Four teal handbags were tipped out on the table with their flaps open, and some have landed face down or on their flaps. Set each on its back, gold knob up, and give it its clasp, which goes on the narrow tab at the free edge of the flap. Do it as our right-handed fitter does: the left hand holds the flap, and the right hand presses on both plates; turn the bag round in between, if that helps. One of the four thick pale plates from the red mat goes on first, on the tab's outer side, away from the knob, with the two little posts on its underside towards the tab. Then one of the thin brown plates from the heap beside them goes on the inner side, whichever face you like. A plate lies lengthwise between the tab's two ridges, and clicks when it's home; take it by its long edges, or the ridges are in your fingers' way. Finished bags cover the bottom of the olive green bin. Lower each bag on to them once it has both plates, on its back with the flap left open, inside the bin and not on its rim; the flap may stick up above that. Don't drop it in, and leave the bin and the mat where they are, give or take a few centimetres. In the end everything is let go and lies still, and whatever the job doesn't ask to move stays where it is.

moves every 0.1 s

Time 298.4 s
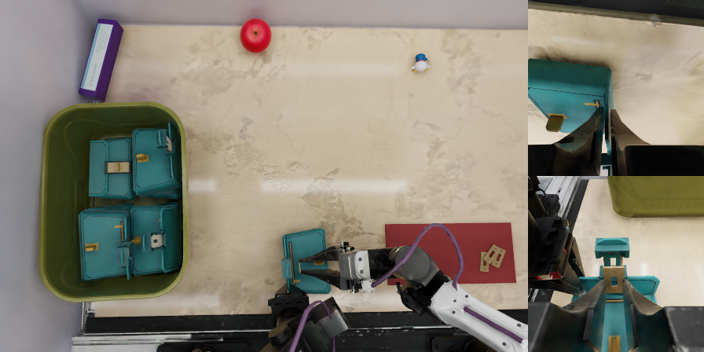C583 R526688225401512492492501600020 L522706211509599507401509491003

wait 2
R498500499500500501490
R495501498500499501490
R495500499
R493502500
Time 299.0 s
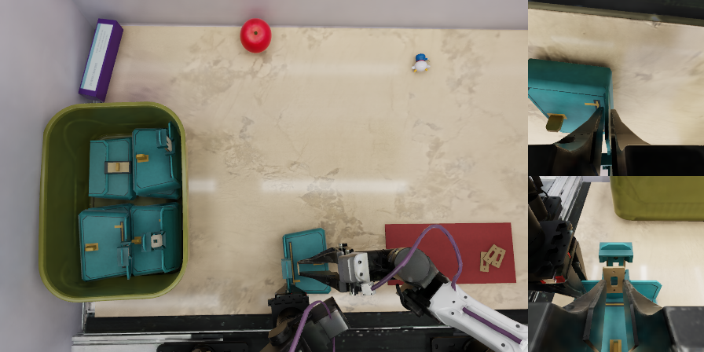C583 R525687225401511491491500600020 L522706211509599507401509491003

R493504501
R491505501
R491506501
R493505503
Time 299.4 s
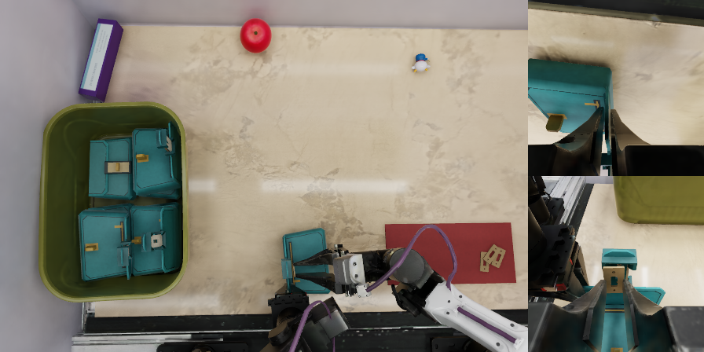C583 R523687223401511489489499599020 L522706211509599507401509491003

R496504504
R498504505498503499490
R499504505498503499490
R499504505498503499490
R499504505498503499490
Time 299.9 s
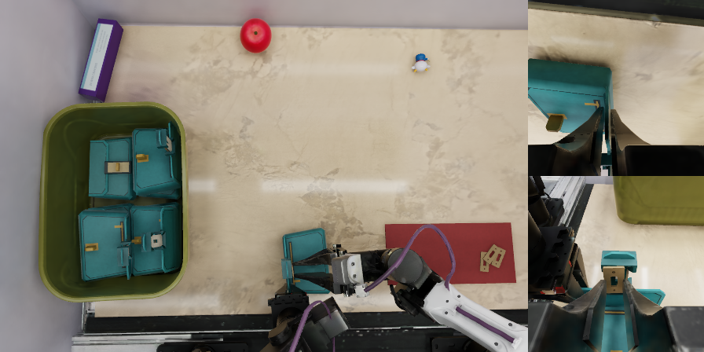C583 R523687224401511489489499599020 L522706211509599507401509491003

R499504504
R499503503
R500502502
hold
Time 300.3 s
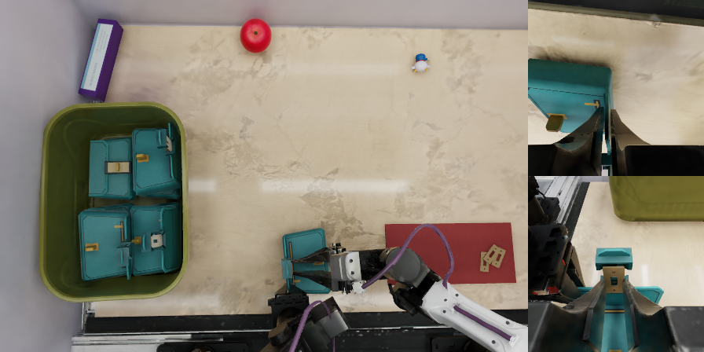C583 R522688225401512491491501600020 L522706211509599507401509491003

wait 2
R499500499
R499500498
R497500497
R495501497500499501490
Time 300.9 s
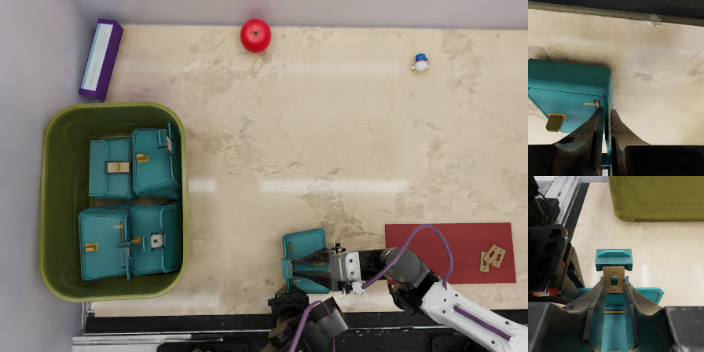C583 R522688224401511491491501600020 L522706211509599507401509491003

R494501497
R493501497
R493498497501498502490
R492494497502498503490
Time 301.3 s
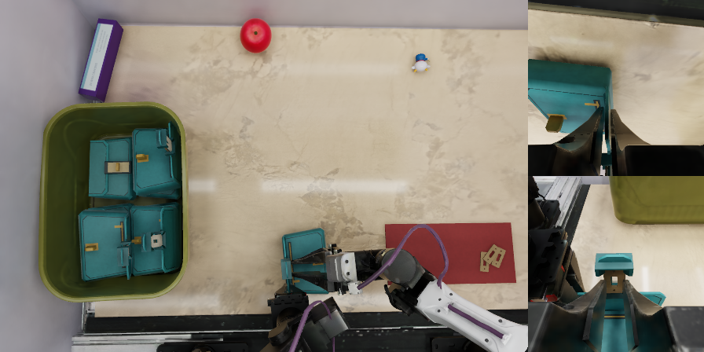C583 R520688224401510491491501600020 L522706211508599507401509490003

R494500495497498500490
R495506492493499497490 L502499501
R493499494498498501490 L503499501
R490493496504498504490 L504499501
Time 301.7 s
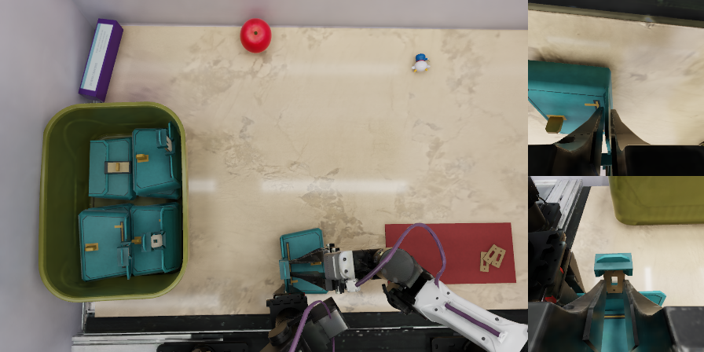C583 R519688224401510491491503600020 L521706211507600507401507489003

R490496495505497503490 L504499501
R491499495505497501490 L505499501
R492502494505497500490 L506499501
R493503494505497499490 L507499501500502497498
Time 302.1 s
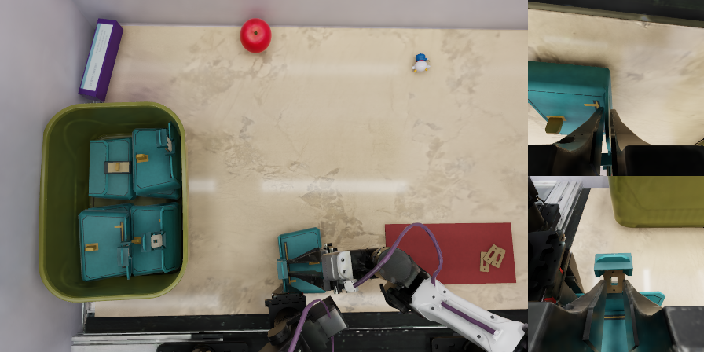C583 R518688224401509491491501600020 L520706211506600507401506488003

R493501493502497500490 L507499501500502497498
R492499493500498500490 L507499501500502497498
R493499493 L507499501500502497498
R493499492 L508499500500502497498
R493499492 L507499500500502497498
R493499492 L507499500500502497498
R493499491 L507499500500502497498
R493499491 L507499500500502497498
R493498491 L507499500500502497498
R493499491 L507499500500502497498
R493499491 L507499500500502497498
R493499491 L507499500500502497498
R493499492 L507499500500502497498
R493499491 L507499500500502497498
R493499491 L507499500500502497498
R493499491500497500514 L507499500500502497498
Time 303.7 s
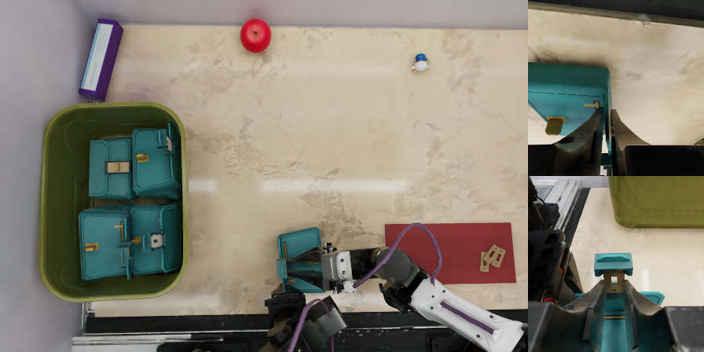C583 R518688225401509490490501600020 L520706211505600507401506488003

R493499491500497500511 L507499500500502497498
R493499491500497500510 L507499500500502497498
R496498494
R496495495 L496501497
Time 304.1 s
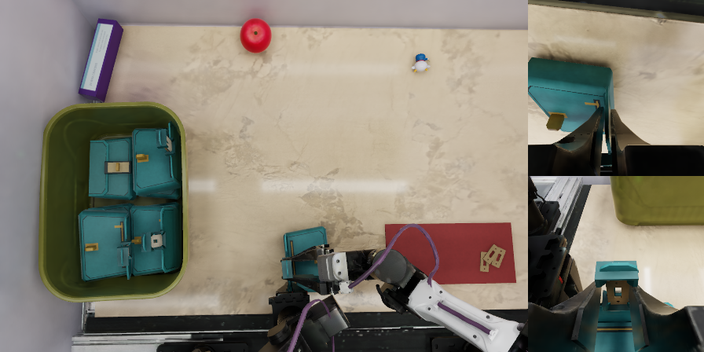C583 R517690224401510490490502600031 L523706212510599507401511491003

R497493496 L495501498
R497493497501498502500 L495501498
R497493497501498502500 L495500498
R510492499501499502500 L496500498
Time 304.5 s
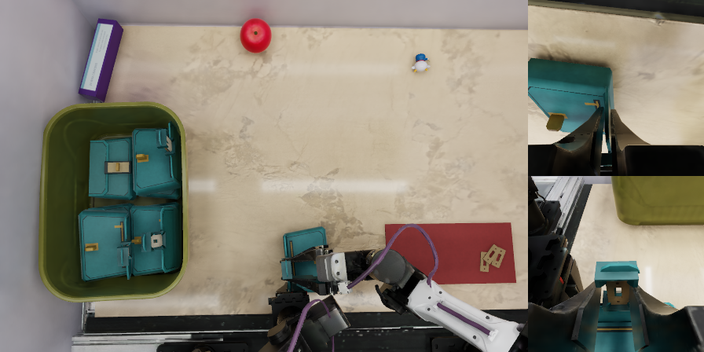C583 R517690223401511490490503599031 L523706212510599507401510491003

R522492501501499502500 L496500498
R537491502502499502500 L497500499500499502517
R551490504502499502500 L497500499500499502517
R554490504502499502500 L494500501500497502515
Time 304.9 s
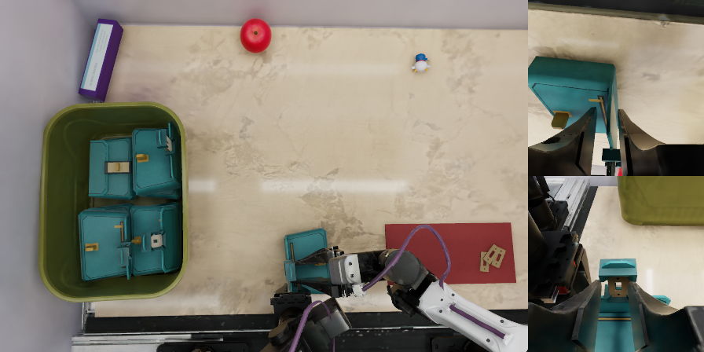C583 R523686223401508487488501599030 L525705211512599507401512493018

R551497506 L488502493494494502500
R547507504 L484503486488491502500
R549509502497501496500 L485503485483489501500
R549506502497501496500 L486503487481487501500
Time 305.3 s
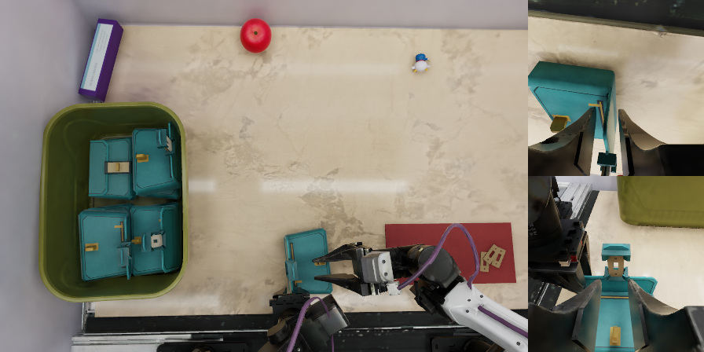C583 R534682225401505487486498599030 L524705210514599500402514489019

R545503501497502496500 L489502490483488501500
R539505499496501496500 L492504492484490502500
R535511497494502494500 L492507492486492503500
R532516497492502493500 L492506494487492504500
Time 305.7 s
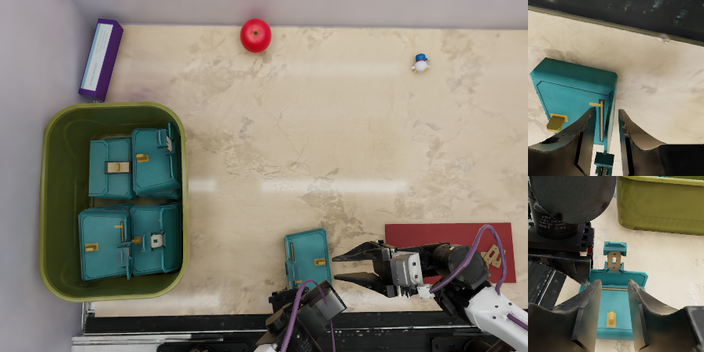C583 R542676225401503486486494599030 L525705210517598490403515481019

R529517497492503493500 L492506495489493504500
R526518497492503493500 L492505495490494504500
R525520498492503493500 L492505495491495504500
R524521499491503493500 L491505495491495504500
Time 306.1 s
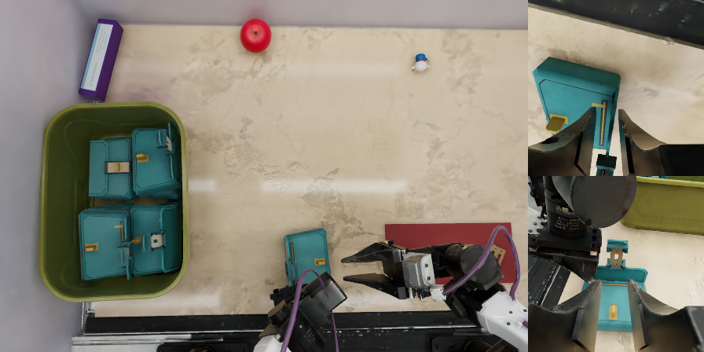C583 R545674225401503485485493599030 L526705210518597486404515478019

R524520499491504494500 L491505495492495504500
R524520498491504494500 L491505495492495504500
R521520498492504494500 L491505495493496504500
R518521498492504494500 L491505495493496504500
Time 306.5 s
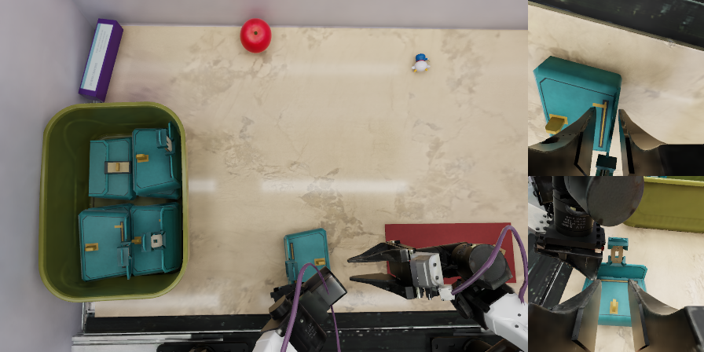C583 R548673225401504485485494599030 L526705210519597483404514476019

R516522498492504494500 L491505495494497504500
R515524499492504494500 L491504494495497504500
R515523500492504494500 L491504494495497504500
R515523500492504494500 L491504494495497504500
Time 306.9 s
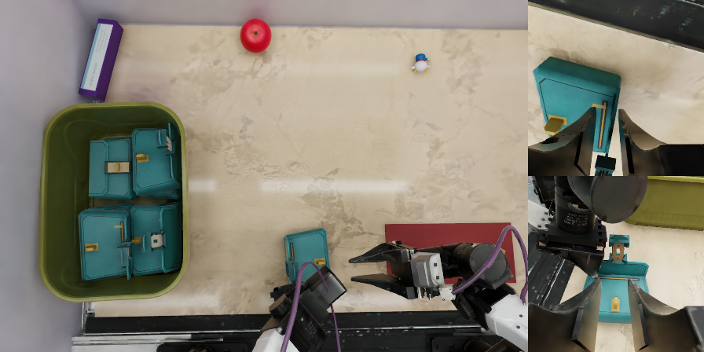C583 R549674225401505486485496599030 L526706210518597482404513475019

R513520499493504495500 L491504495495497504500
R507513498495502497500 L493503496497498504500
R503505499 L495501497498498502500
L498500499
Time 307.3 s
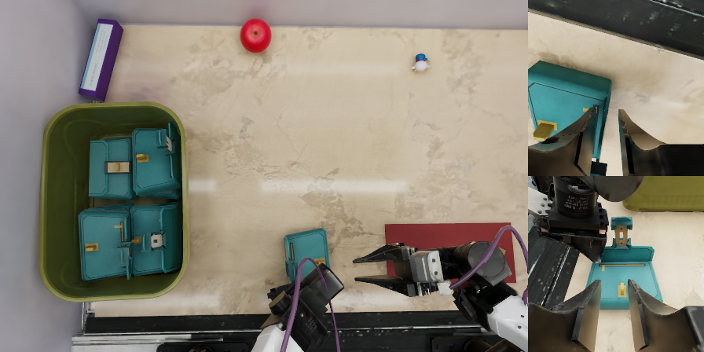C583 R552679224401508487487502599030 L524706209516596479404510473019

R500499502
hold
hold
hold
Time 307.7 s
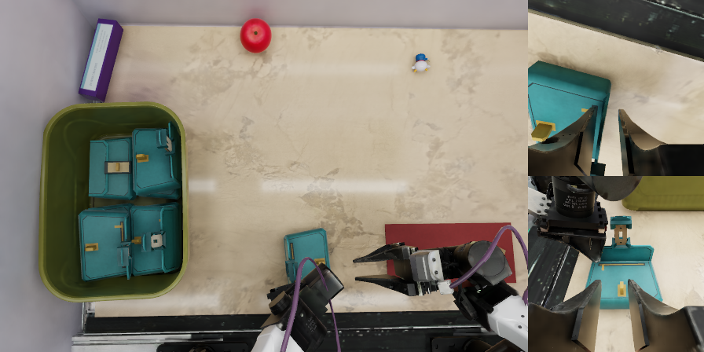C583 R552679225401508488488502599030 L524706209515596478404509472019

hold
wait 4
L500500500501501500481
L500500500501501500481
L500500500500501500489
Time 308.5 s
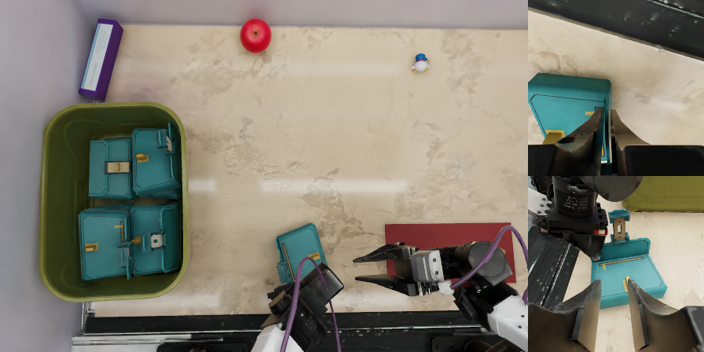C583 R552678225401508488488501599030 L524706209516596479405510472003

hold
hold
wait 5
L490490502500496501498
L481480505500492501498
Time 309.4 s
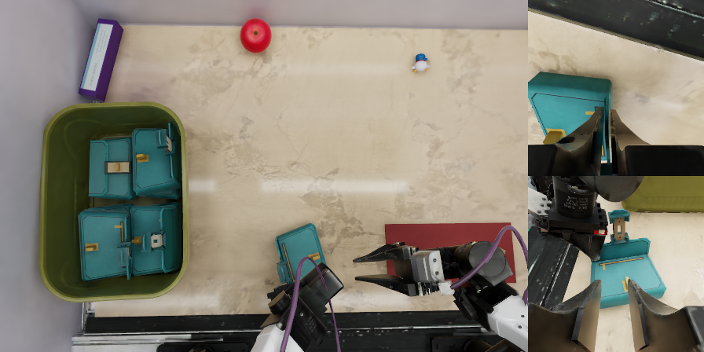C583 R552678225401508488488501599030 L523706209516596478405509471003

L475468509501487501498
L476459512503484499498
L479453514504481498498
L479452515504478499498
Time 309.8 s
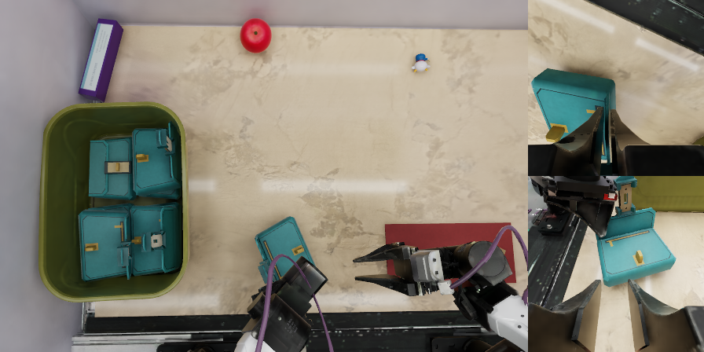C583 R552678225401508488488501599030 L516695212519596481410510457003

L479450516504475500498
L479449517504473500498
L480449518504471500498
L481450519505470499498
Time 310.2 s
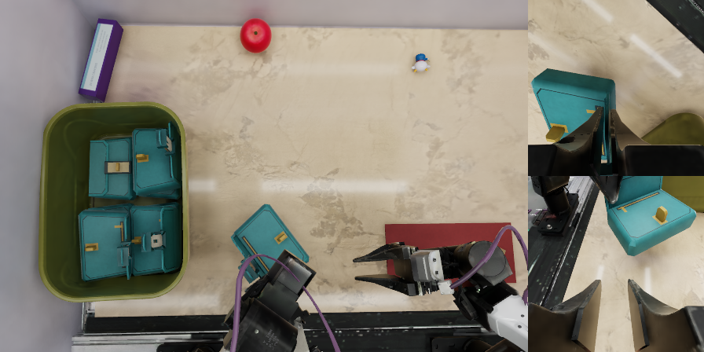C583 R552678225401508488488501599030 L510680218524597489424512437003

L482452520505469499498
L483454521505469499498
L482457523505469498498
L483460525504469498498
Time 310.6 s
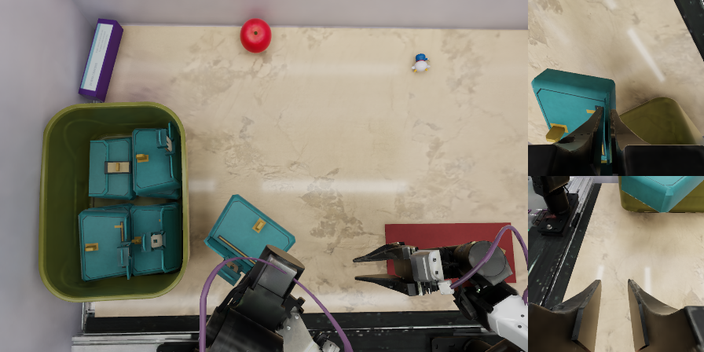C583 R552678225401508488488501599030 L505666223528596501445516418003

L483466527504469498498
L484469528504469498498
L483471529505470498498
L482471531505469497498
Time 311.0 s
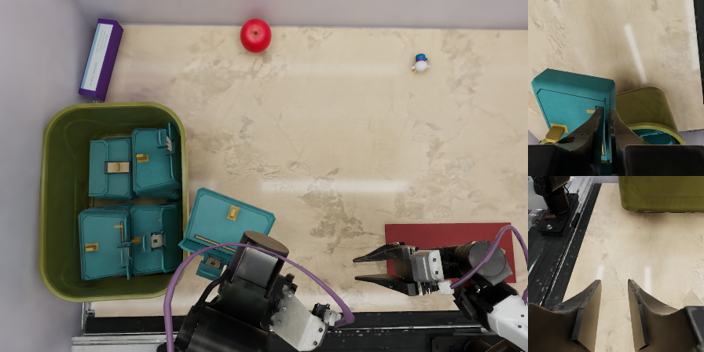C583 R552678225401508488488501599030 L501657230528595510470519407003

L482472533506469497498
L481473535506469496498
L481475535507470496498
L480476536507469495498
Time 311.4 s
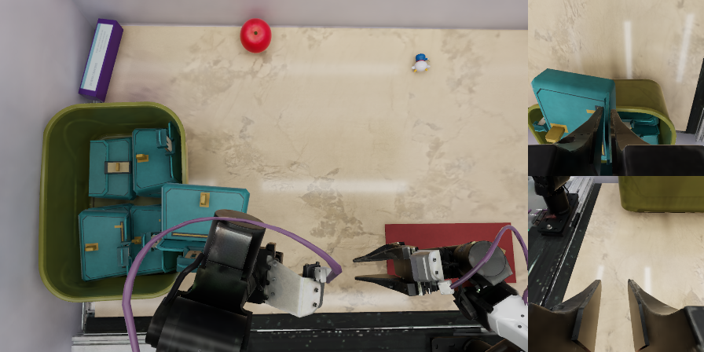C583 R552678225401508488488501599030 L495649238527594520497522402003

L478477537508469495498
L477477538508469495498
L476477539509470495498
L475478540510470495498
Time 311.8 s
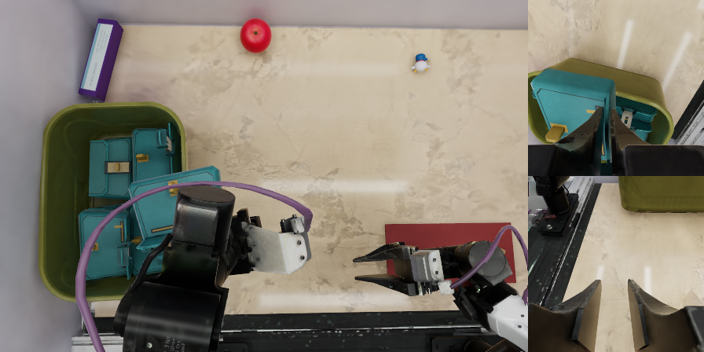C583 R552678225401508488488501599030 L489644246524592530522524406003

L474479540510470494498
L472479541510470494498
L471479543511469494498
L470480543512470494498
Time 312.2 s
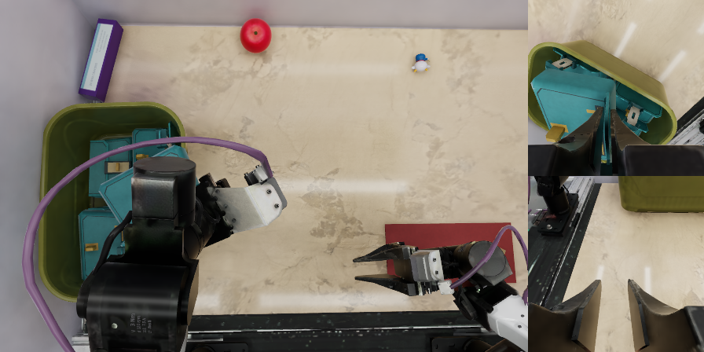C583 R552678225401508488488501599030 L480640255519590540551526418003

L468483542511470494498
L466483543512470494498
L464483545513469494498
L463485545513469494498
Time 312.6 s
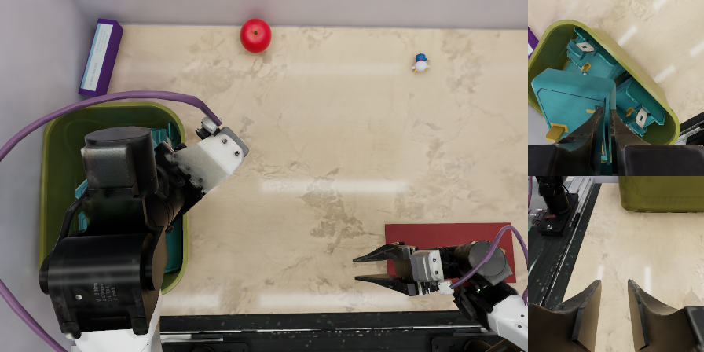C583 R552678225401508488488501599030 L471638264512588547573525436003

L461487545514470494498
L460488545515470494498
L457490544516470494498
L456491545517470494498
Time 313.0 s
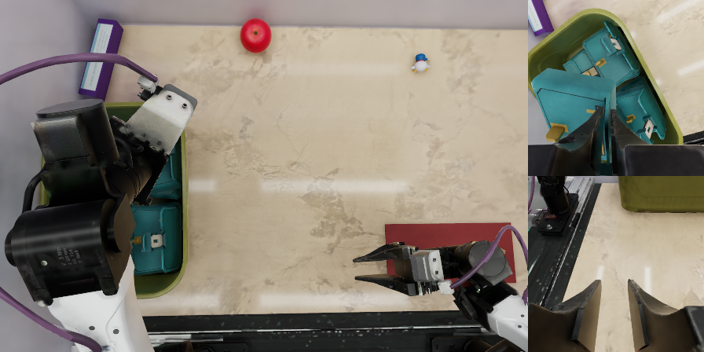C583 R552678225401508488488501599030 L460639272504585552589521459003

L455491545518470494498
L453491546519470494498
L465488539517478497498
L464489539517478497498
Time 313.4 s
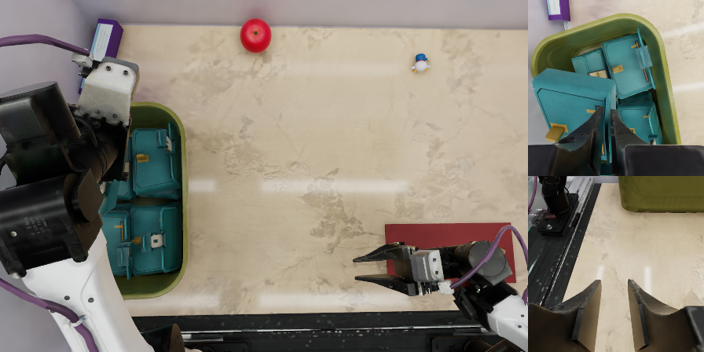C583 R552678225401508488488501599030 L449642279496583556597516483003

L463490539517478497498
L467489535516481498498
L469502533511484498498
L476512531506488499498
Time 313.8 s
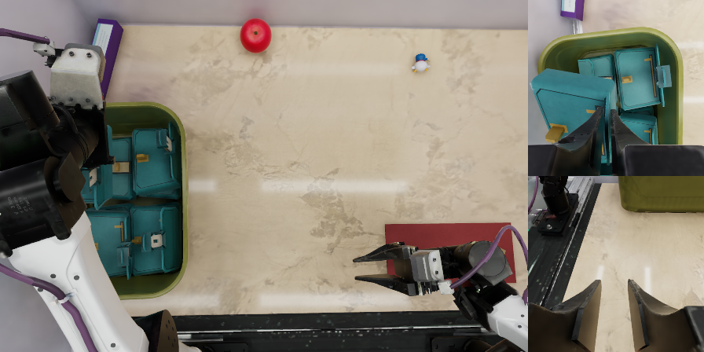C583 R552678225401508488488501599030 L442645283491582557599512498003

L481520531503491498498
L483528529500493498498
L485532525498494498498
L487525519499495499498
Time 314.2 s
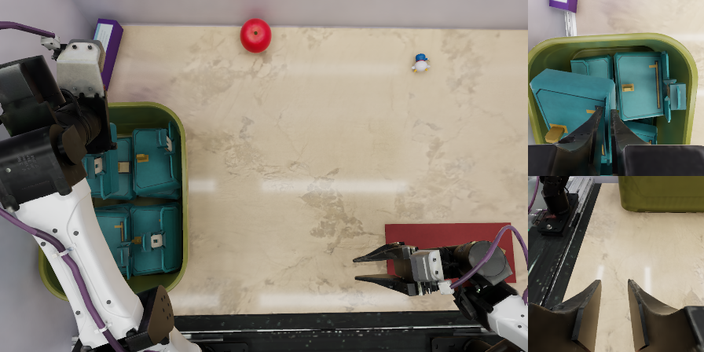C583 R552678225401508488488501599030 L439659288493587548600507503003

L490524518499496499498
L491524517498497499498
L491527516498497499498
L491531515497497499498
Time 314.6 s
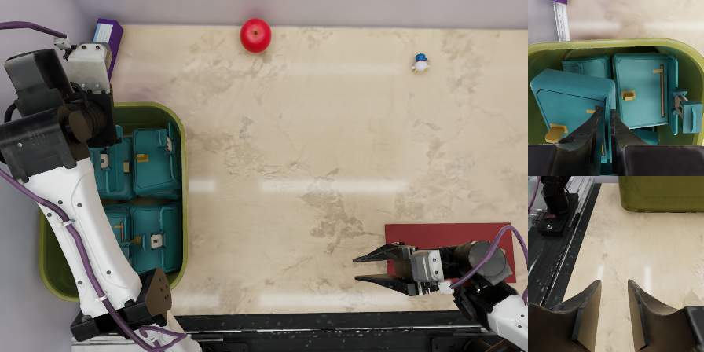C583 R552678225401508488488501599030 L438669290495591541600504503003

L493529512498497499498
L493525512499497499498
L493519513
L492517515502497500498
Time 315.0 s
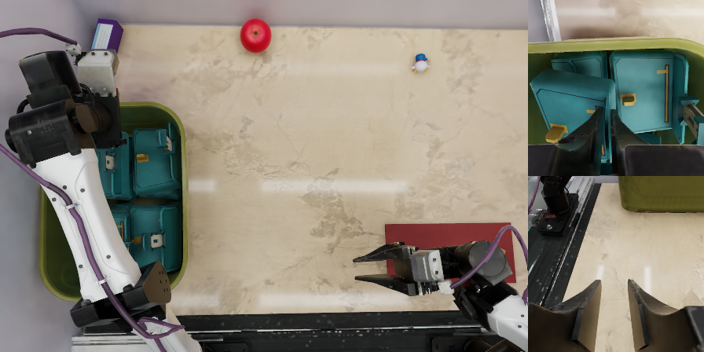C583 R552678225401508488488501599030 L438676290497594535600502503003

L492515515502497501498
L493514515502497501498
L493510514503498501498
L493505514504498501498
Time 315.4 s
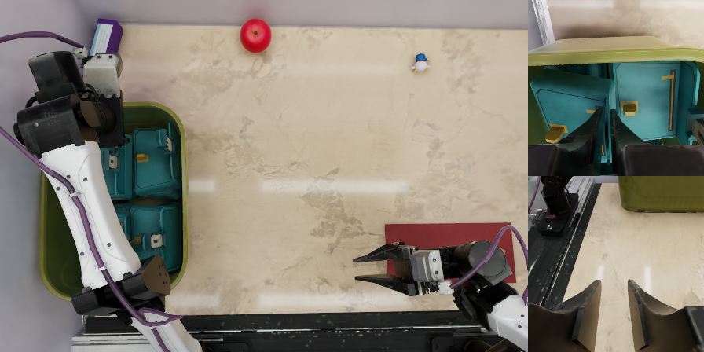C583 R552678225401508488488501599030 L438682290499595531600500503003

L493501514505498501498
L493500514505498501498
L494504512504498501498
L495506510503498501498
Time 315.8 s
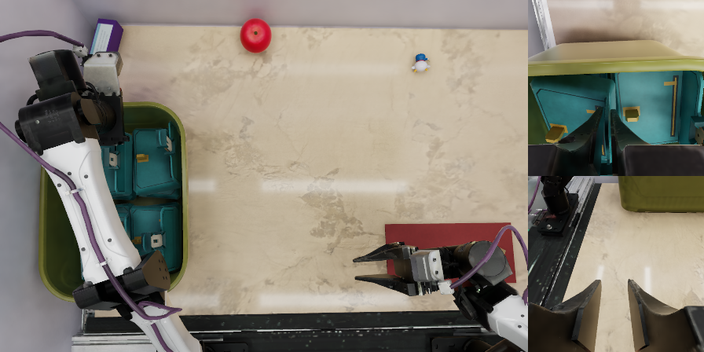C583 R552678225401508488488501599030 L437683292499595531600500503003

L495504509503498501498
L495502510503498501498
L495501510504498501498
L495500510504498501498
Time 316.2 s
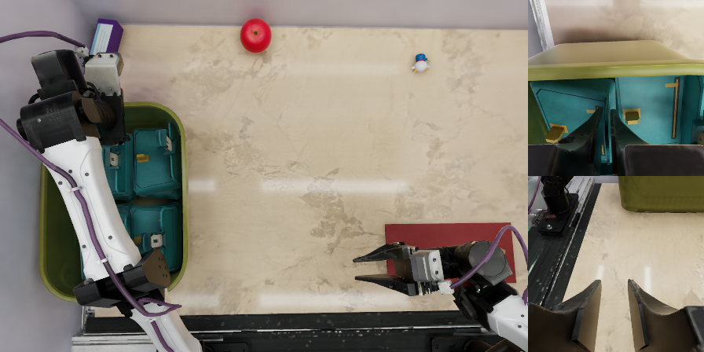C583 R552678225401508488488501599030 L437685292499595530600500503003

L496498509504498501498
L496498509505498501498
L496498509504498501498
L496498508504498501498
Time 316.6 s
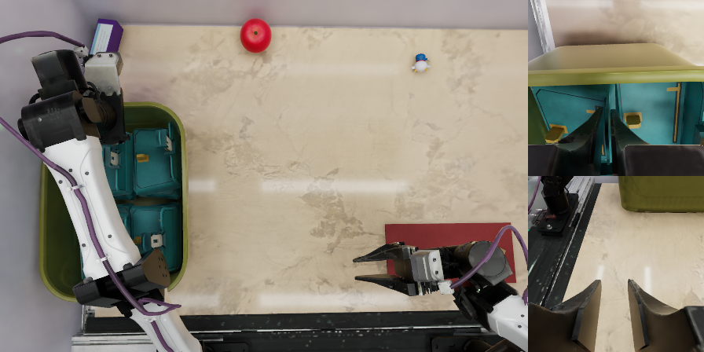C583 R552678225401508488488501599030 L437685293499595531600500504003

L497495506503499501498
L498496505503499501498
L499496503
hold
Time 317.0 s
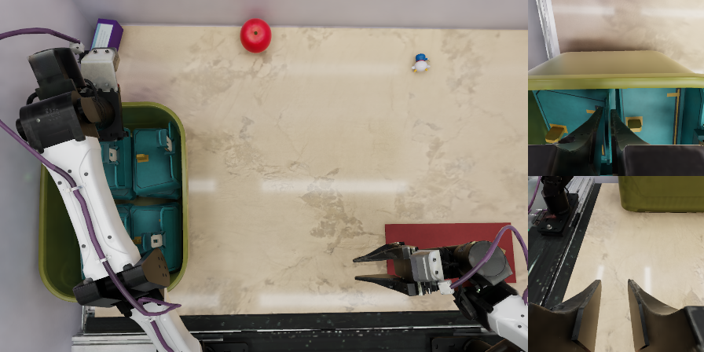C583 R552678225401508488488501599030 L436684295498594534600501505003

L500500498
L501500497
L501499497
L500499497
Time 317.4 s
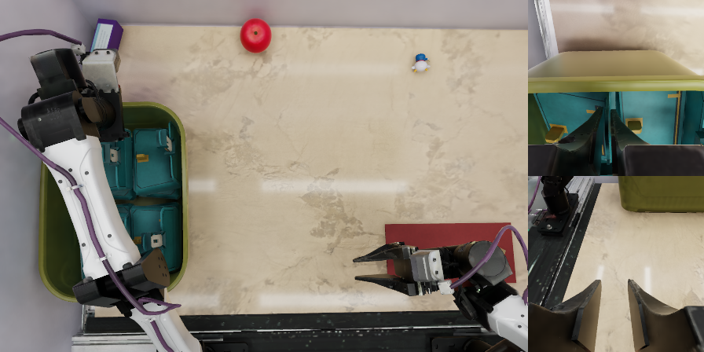C583 R552678225401508488488501599030 L436686294498595533600500505003

L500496498
L500494500
L500494500
L500493500
L500494500
L501499500500500500498
L503505501499500500498
L504511501498500500498
L505516501497500499498
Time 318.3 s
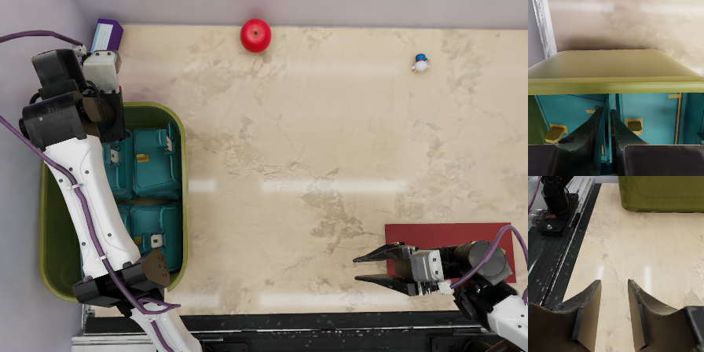C583 R552678225401508488488501599030 L436686294498595532600500505003

L505518501496500499498
L505517501497500499498
L505515501497500499520
L505515501497500499520
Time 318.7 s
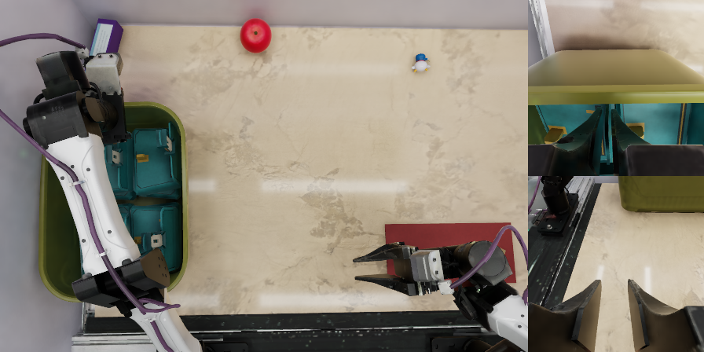C583 R552678225401508488488501599030 L436689294498595530600500506012

L505511502498500499518
L505510502
L505510502
L505510501
